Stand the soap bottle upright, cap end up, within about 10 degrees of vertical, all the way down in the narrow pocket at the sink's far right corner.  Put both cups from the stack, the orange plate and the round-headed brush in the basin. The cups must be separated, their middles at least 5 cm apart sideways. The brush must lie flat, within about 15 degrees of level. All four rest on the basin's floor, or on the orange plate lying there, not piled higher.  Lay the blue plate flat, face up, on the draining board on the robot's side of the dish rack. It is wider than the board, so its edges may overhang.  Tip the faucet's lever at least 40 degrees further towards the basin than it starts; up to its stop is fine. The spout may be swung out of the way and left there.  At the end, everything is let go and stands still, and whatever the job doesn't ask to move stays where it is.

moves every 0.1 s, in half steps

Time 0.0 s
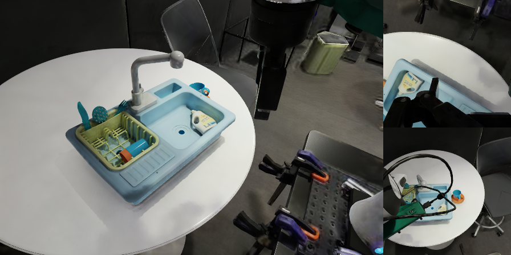C544 R538561329517598507478511403084e640463295

R495506518496500504460
R489514536492500510460
R480528573483500517460
R471540603477500525460
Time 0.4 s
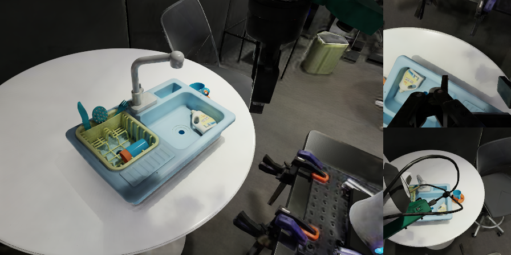C544 R537562335512599504477507403057e639463297

R464550625471500531460
R460556637469500535460
R457558641469498537460
R455558643469498537468
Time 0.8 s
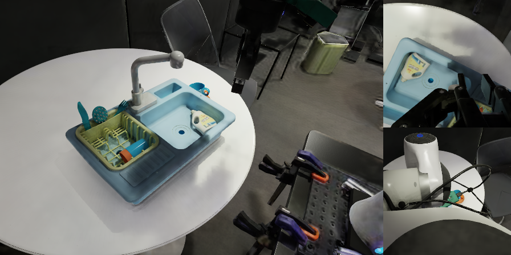C544 R533570354495599488477488403018e632462304

R449554644469498537477
R443550648471498535487
R429550650473498535500
R419552651473498535500
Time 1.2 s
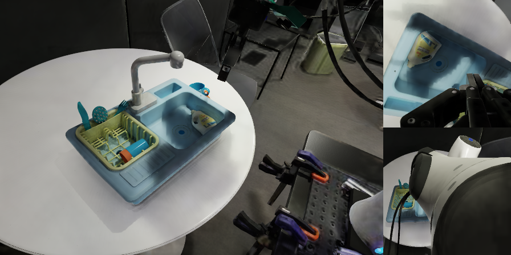C544 R527577373476593473481468407000e618463316

R397552643473496535500
R384550632473496533500
R358542609475494529500
R339536591477494525500
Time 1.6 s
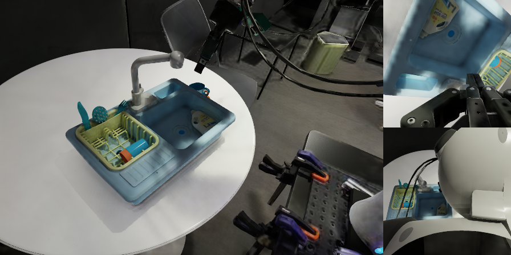C544 R512584390462584462486454412000e598470329

R328526566481494521500
R324520548483494519500
R343514535487494518500
R363508532487496516500
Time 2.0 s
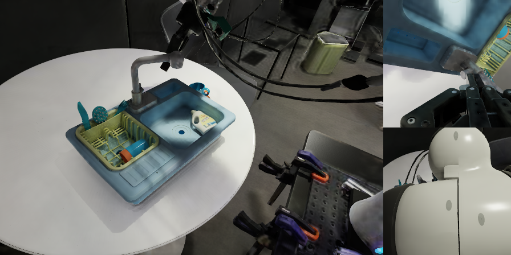C544 R489588395456578456492447415000e584481339

R395502529490498514500
R419496525490498512500
R447492520490500508500
R468488515492500506500
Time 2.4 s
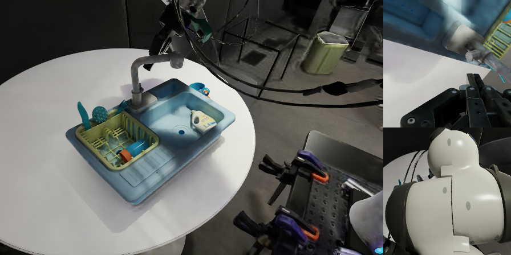C544 R479590398454575453495445416000e578488344

R480486511494502504500
R486484508494502504500
R488484504494502504500
R490486504494502504500
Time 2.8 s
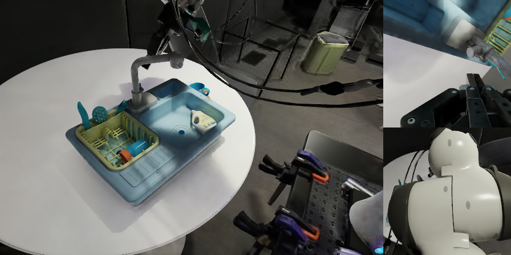C544 R478589398453575453495445417000e577489345

R492490504494502502500
R494494504
R496498502
hold
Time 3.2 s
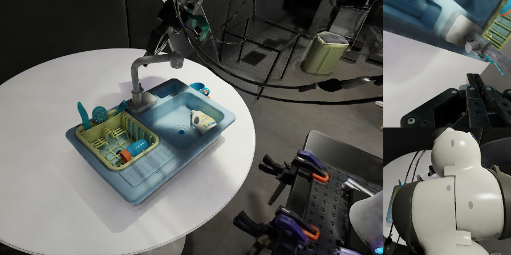C544 R477588399452573452495443418000e578490346

hold
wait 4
R493514484
R485528468
R476544451
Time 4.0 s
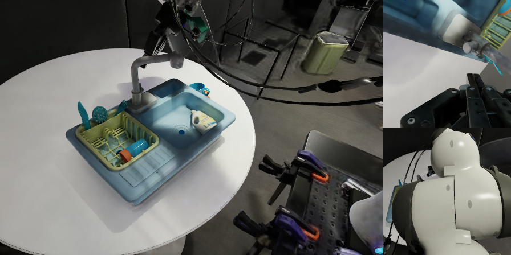C544 R476589397452572450496441419000e577491346

R474558445504504500500
R477556453506504500500
R487550462506504500500
R501534474506502500500
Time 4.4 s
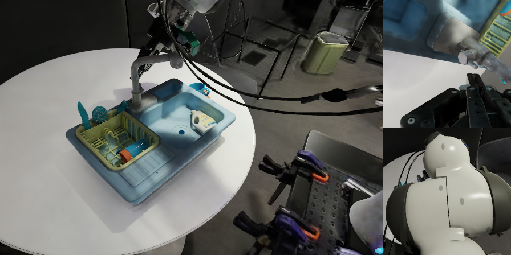C544 R471596389452572450494440420000e574492344

R513522484508502500500
R522514491508500502500
R528508491508500502500
R532504489508500502500
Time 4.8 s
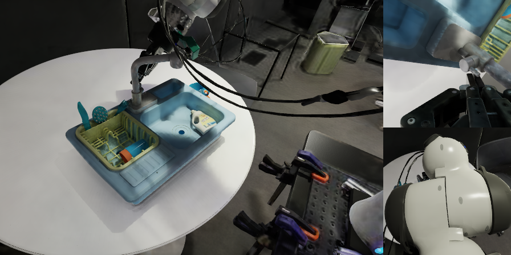C544 R472598388452572450494440420000e574492344

R538504487508500502500
R544502485508500502500
R549502484508498502500
R551506482508498500500
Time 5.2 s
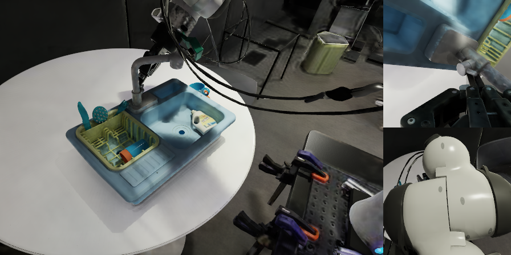C544 R474598387451572450493440420000e576490343

R553510482508498500500
R552506488508498500500
R552500492508498500500
R556474508508498500500
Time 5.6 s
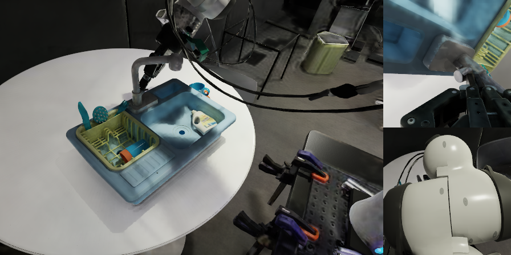C544 R478597386451572450493440420000e578487342

R561452522508500500500
R566430516512506492500
R568416502515510484500
R567406476519522473500
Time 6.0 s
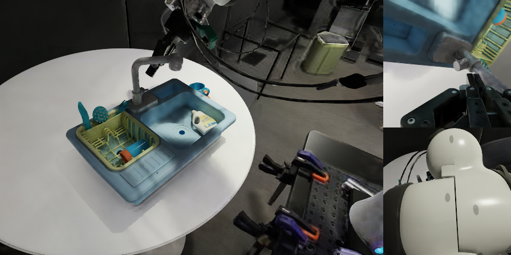C544 R483589391451575455488443419000e583482339

R565402458523530465500
R562406448527536461500
R560410442529538463500
R554434438527542469500
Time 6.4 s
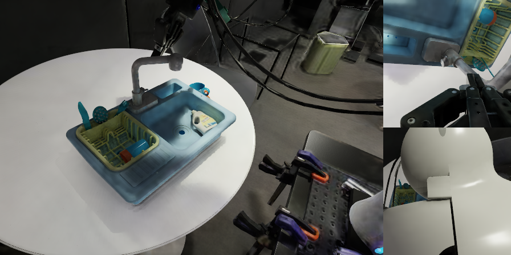C544 R487574385460587471465456418000e592472327

R546458433525544475500
R534484429523544481500
R524500427521544485500
R510504428520544487500
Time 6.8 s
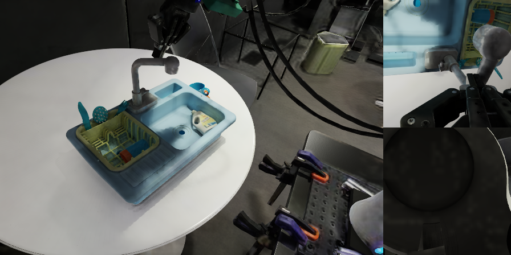C544 R489570376466593488442469425000e601466319

R498506426518542487500
R484504431518542487500
R472502437518542487500
R460500449516542487500
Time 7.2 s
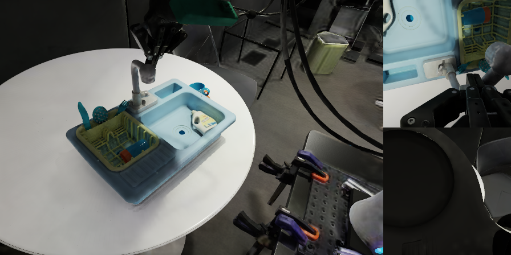C544 R485571367473596502424480439000e601465316

R449500456516544487500
R439500472514542486500
R431504482513542482500
R430504496511538482500
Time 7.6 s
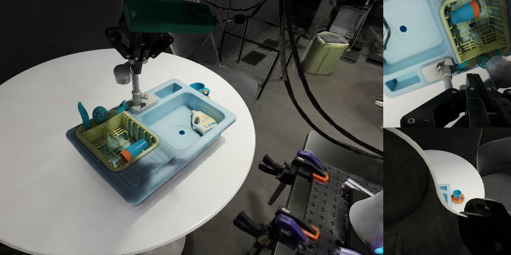C544 R478570361482598512410488457000e596467315

R430506506511536482500
R434506512511532484500
R437504516511528484500
R452504514510520486500
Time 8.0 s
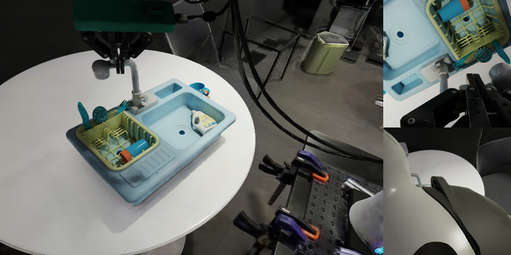C544 R470570362491598516404496474000e586472315

R466502513508512488500
R502502498506498486500
R537500483505486484500
R567504476503476482500
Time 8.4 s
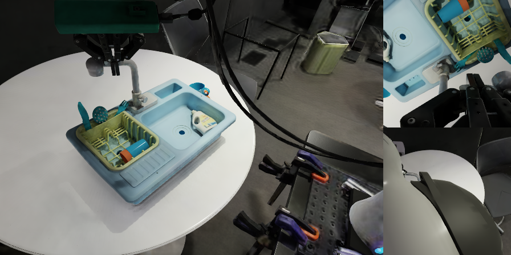C544 R469572361498599516403501476000e582475316

R589506471501468480500
R604524493499464476500
R612540514499464474500
R614566550499464470500
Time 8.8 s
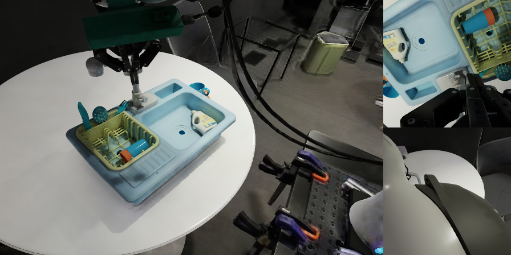C544 R480577361507599515407511464000e584473316

R616586578499464468500
R617598596497462466500
R611606602497462464500
R603606599497462466500
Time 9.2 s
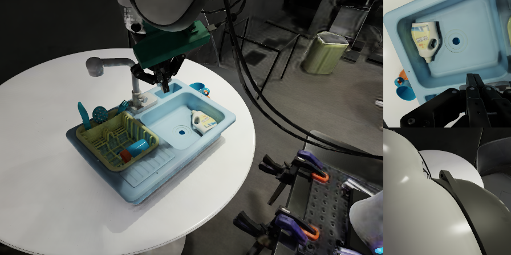C544 R496591374521597514416525452000e582475320

R595604595499464466500
R579590581499466472500
R568576572499468476500
R548556556501472482500
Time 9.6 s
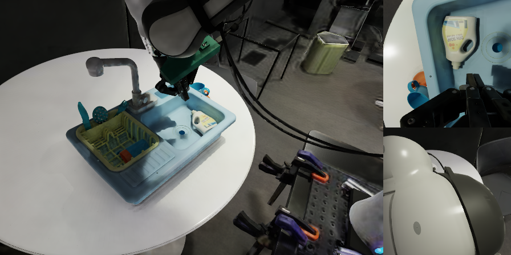C544 R509605386534593515426536442000e577480325

R534542547500476486500
R517522533502480492500
R505510522502484496500
R497502516502486500500
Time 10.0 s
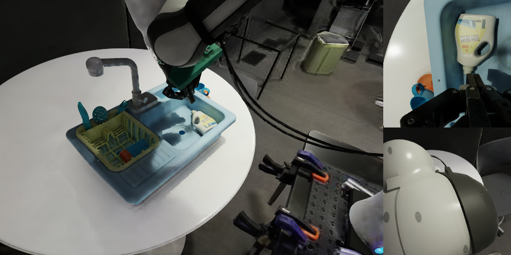C544 R513609389537591516431539439000e575482326

R496498514502486500500
R496498514502488500500
R498498512502488500500
R498498510502490500500
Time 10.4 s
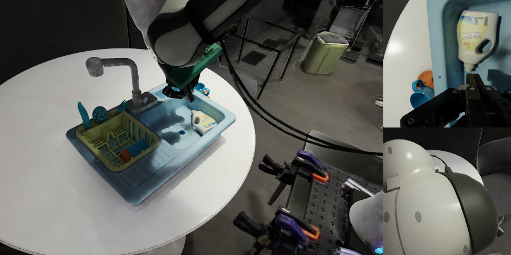C544 R513609390537591517433539437000e575482326

R500500506502492500500
hold
hold
R504502496
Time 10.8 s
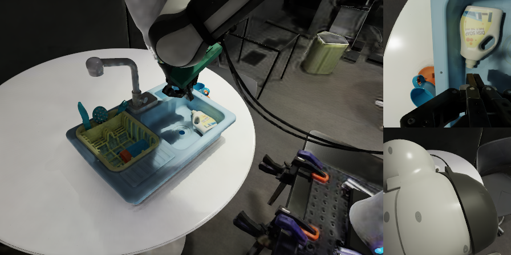C544 R512608391536591519434539436000e575482326

R504502494
R502500496
R502500496
hold
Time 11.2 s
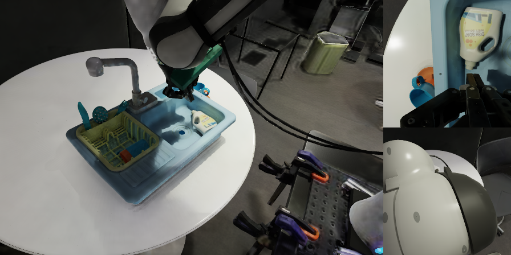C544 R512609391536591519435540435000e575482326

hold
hold
R506514504506508504524
R512532510512512506524
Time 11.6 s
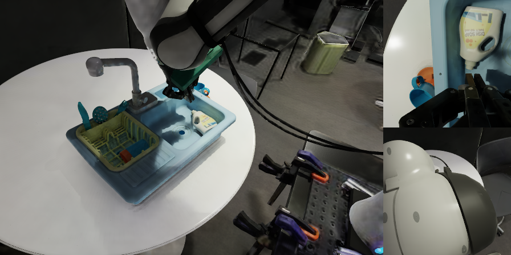C544 R513610391536591520434539436008e574482326

R518552513516516507522
R522568515520518507513
R518568509516516505500
R514562504510512502500
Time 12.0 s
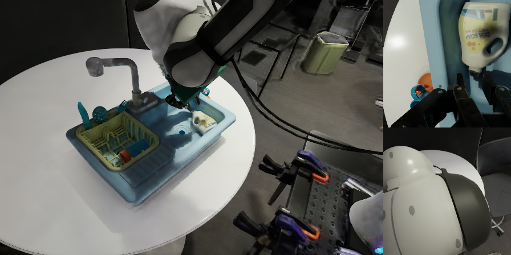C544 R516618393534591524429542443025e573484326

R508546502506508502500
R506534504504506500500
R502520504
R500512504
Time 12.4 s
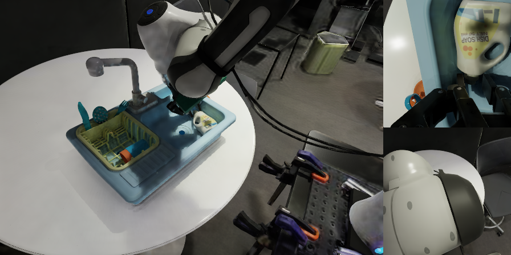C544 R517623393534591524428542445025e571486327

R498508504
R498506504
R498506504
R498504504
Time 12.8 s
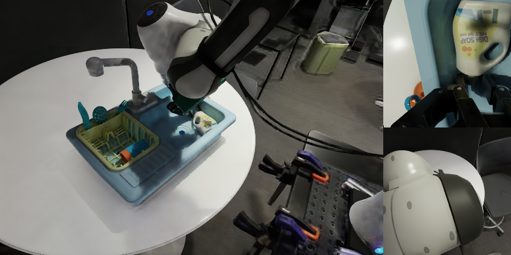C544 R517623393534591525427542446025e571486327

R498504504
R498502504
R498502504
R498500504
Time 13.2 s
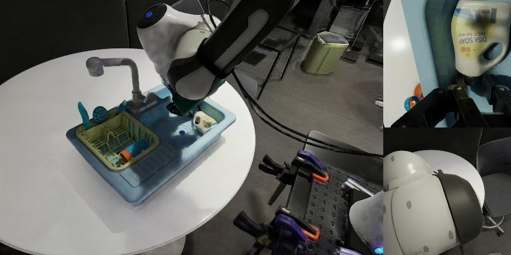C544 R517624393535590525427543446025e570486327

hold
hold
hold
R500498500500500500475
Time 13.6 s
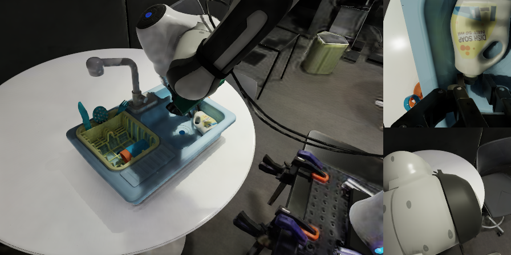C544 R517624393535590525427543447024e570487327

R502498500500500500476
R502498500500500500478
R500498498498500500483
R487494482498496500483
R473490469498492500483
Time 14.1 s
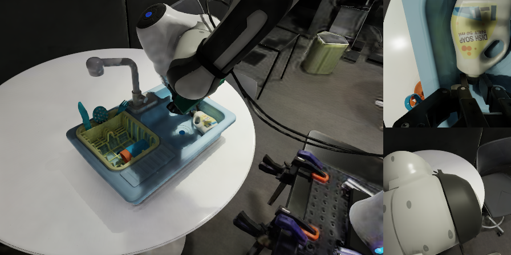C544 R516624393534590525427543446018e570487327

R460490451498488500490
R450492438498484500490
R454496440498484498490
R462498447500486498490
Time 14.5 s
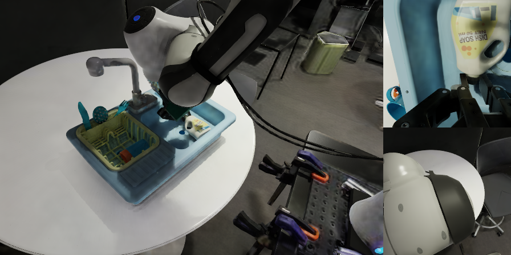C544 R509623386531591528431542441018e569487324

R477498465500492498490
R491498482
R498498492
R502498496
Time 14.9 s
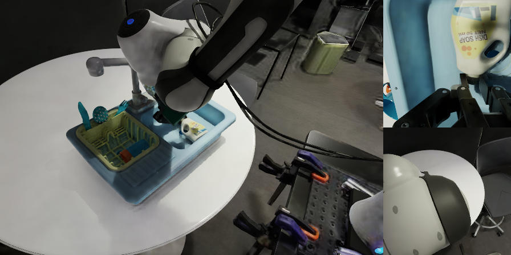C544 R507623384531591529433542439018e569487323

R502500494
R502500494
R500500494
hold
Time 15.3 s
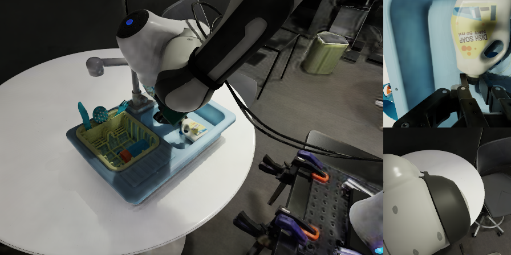C544 R507623383531591528433542439018e569487323

hold
hold
hold
hold
R500490502494500504540
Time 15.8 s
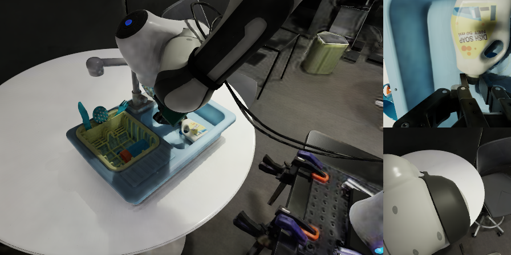C544 R507623383532591528433543439018e569487323

R500478502490498510540
R500466500483498515540
R500454496479496521540
R505454484467498525540
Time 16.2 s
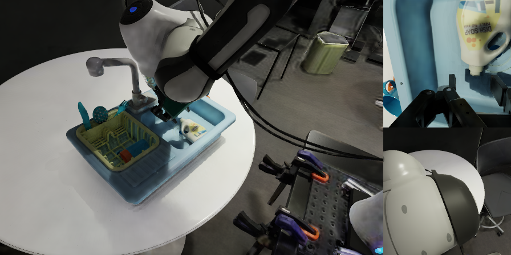C544 R506620385528593524431537438050e571485325

R515458472455498527539
R523470463443498524529
R529478461435498522520
R533488459434498506511
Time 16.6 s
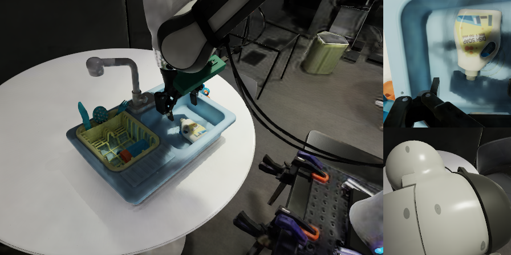C544 R509616381520598498427514433083e577482331

R533494457436498490500
R521500459441496476500
R505512460443494468500
R495524466447494466500
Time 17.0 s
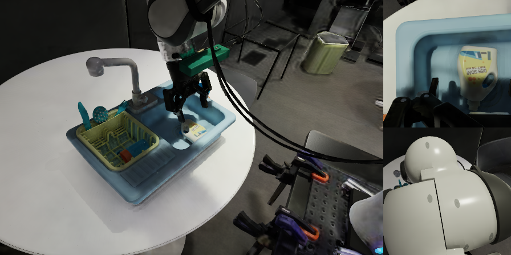C544 R517614375534590472429506430084e576486337

R491534474449496466500
R485548483461498477500
R480558491470498487500
R480558495480500497500
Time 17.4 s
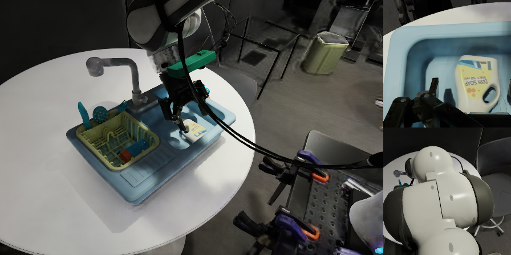C544 R518620373548578459430505428084e568500344

R480552493486500504500
R480532493490500506500
R482514493492500508500
R482502493492500508500
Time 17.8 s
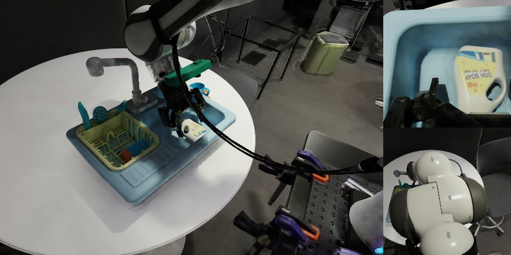C544 R517626373549576458431505428084e565505346

R484498493492502508500
R486498494492502508500
R488500492492502508500
R492502494494500506500
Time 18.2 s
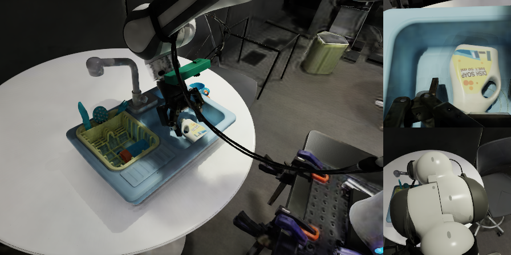C544 R516625373547576456430502428084e565505346

R496502498
hold
hold
hold
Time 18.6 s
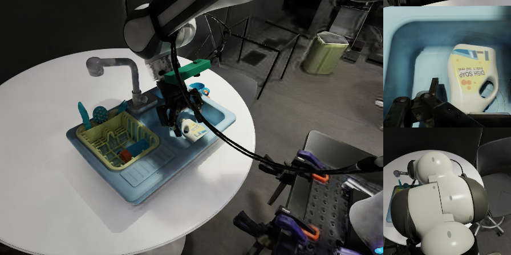C544 R515625372546576455430500428084e565505346

hold
hold
R500500502502500500460
R500500502502500498460
R500500502502500498460
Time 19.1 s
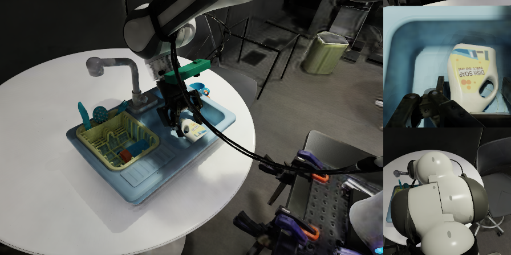C544 R515625372546576455430500428067e565505346

R502500502502500498460
R502500500500500498460
R502500500500500498460
R502476498500500498460
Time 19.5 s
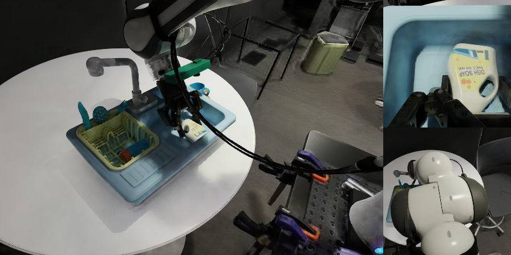C544 R515625372546576455430500428061e565505346

R502452498
R498424504510498502490
R496400508520496507490
R493400518542488515490
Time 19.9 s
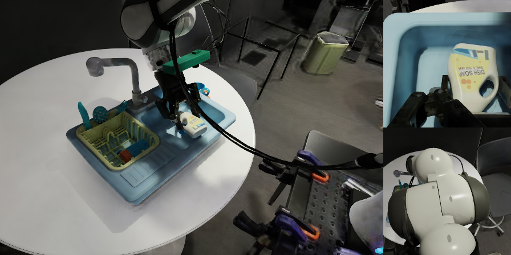C544 R513617374545579458431500428061e567501344

R497410524559484520490
R499424528577478525490
R501430528585476529490
R505434526589474533490
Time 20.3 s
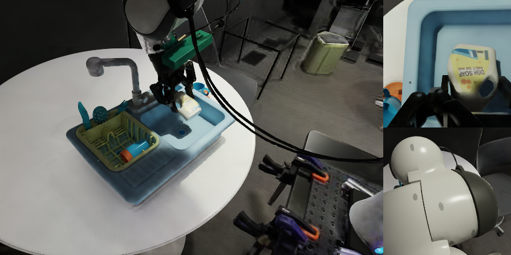C544 R507607382537593494438520424061e573486333

R507434526589474535490
R505438528587474541490
R501442528583472547490
R491462534564474562490
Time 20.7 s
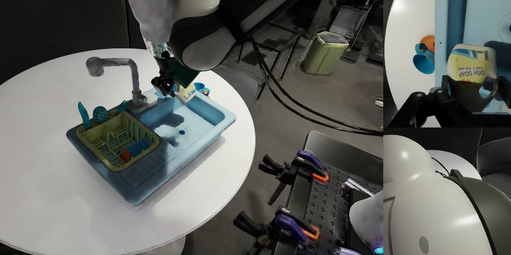C544 R503598392517589543441544432061e583475323

R481480535546474576490
R481494533528476575490
R492504514510480560490
R488508498502482550490
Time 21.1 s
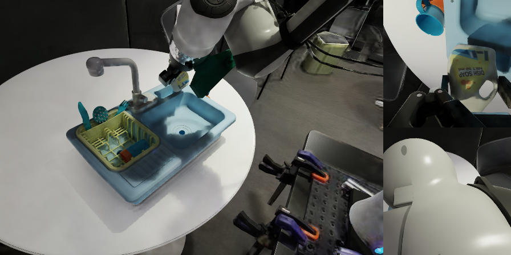C544 R500596402483578560435536434061e588473323

R484512489499484542490
R476514487499486538490
R476518491497488532490
R472520495497488532490
